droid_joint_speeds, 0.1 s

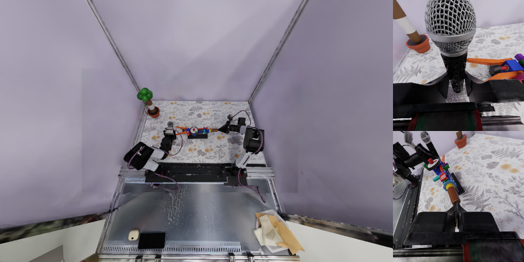R joints -10 105 52 -6 -80 -35, 348 -202 97, 26 95 -14, 88 -30 -38, 0. L joints -30 83 8 68 -29 1, 327 215 100, 100 -1 -9, -2 -100 -6, 37. Camera -175 -4 972, 50 0 -87, 1 -100 0

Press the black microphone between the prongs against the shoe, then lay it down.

[0.00, 0.00, 0.00, 0.00, 0.00, 0.00, 1.00, -0.11, -0.01, 0.05, -0.16, -0.15, 0.03, 0.70]
